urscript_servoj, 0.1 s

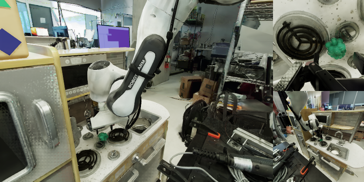R joints 5 62 2 -89 -39 159 65, 698 82 137, 22 -16 -96, 40 91 -6, 60. Camera 241 396 549, 60 -71 -36, -75 -66 3
servoj([0.0826, 1.0776, 0.0402, -1.5587, -0.6837, 2.7729, 1.1289])
rq_move(74)

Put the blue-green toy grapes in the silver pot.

servoj([-0.0073, 1.2255, 0.1429, -1.3679, -0.5775, 2.6838, 1.0173])
rq_move(72)
